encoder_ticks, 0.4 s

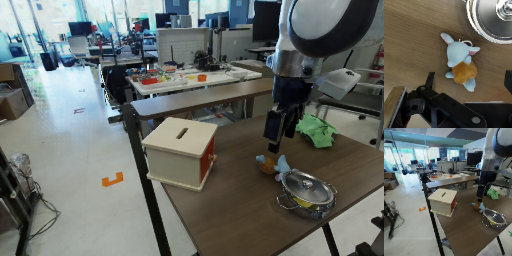R joints 11 38 0 -115 0 152 -14, 582 114 90, -2 -1 -100, -43 90 0, 89. Camera 264 457 356, 84 -30 -46, -35 -94 -2
2177,2477,2043,743,2048,3773,1884,89

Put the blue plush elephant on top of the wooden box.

2178,2601,2044,815,2049,3838,1888,89
